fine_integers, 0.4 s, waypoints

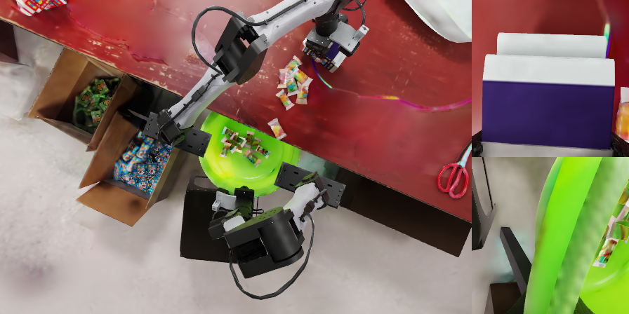R -98 -44 -102, 43 10 -90, 87 23 44, 15. L 400 -113 71, -9 -33 -94, -97 25 0, 61. Camera -13 -4 865, 2 3 -100, 36 -93 -2
-9775,-4402,-10190,17141,22308,5067,1457,40021,-11346,7079,17424,-22529,3003,6140

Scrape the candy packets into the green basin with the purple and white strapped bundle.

-9776,-4402,-10197,17139,22310,5069,0,40755,-10596,4420,17203,-22663,2807,7313
